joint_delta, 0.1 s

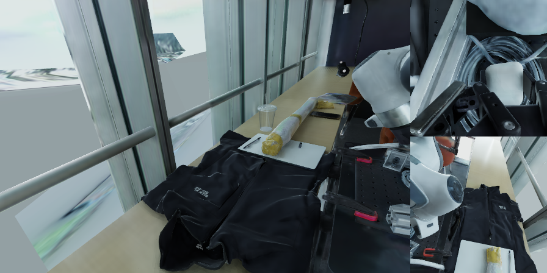R joints -9 4 -1 -170 -9 137 -3, 120 -39 101, -63 1 -77, -1 100 2, 45. Camera 328 621 443, 58 -70 -42, -79 -60 -8

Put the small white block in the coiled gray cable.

R498515490481469546531460
